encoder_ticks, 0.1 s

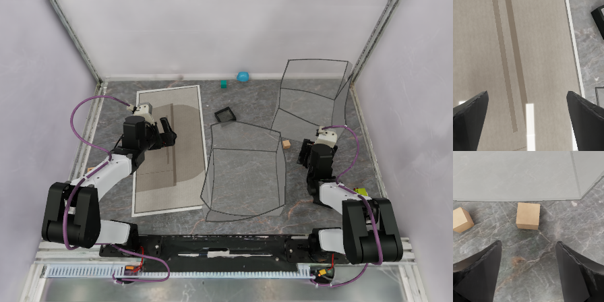R joints 5 75 20 27 17 8, 336 -318 63, 87 -21 -45, -24 -97 0, 60. L joints -8 78 39 5 3 -18, 371 232 104, 81 -17 -56, 0 -96 29, 85. Camera -167 -24 966, 49 2 -87, 3 -100 -1
2104,2897,2274,2352,2242,2144,60,1957,2933,2492,2108,2081,1845,85

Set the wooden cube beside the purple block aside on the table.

2105,2888,2284,2373,2254,2132,60,1930,3032,2611,2068,2150,1945,85
